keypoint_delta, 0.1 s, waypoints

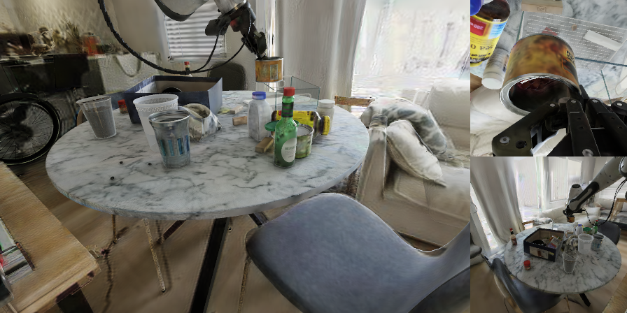R 87 68 783, 49 86 17, -33 0 94, 5. Camera 275, -2 46 89, 100 4 0

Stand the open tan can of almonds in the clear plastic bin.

R566505520492503508494503498
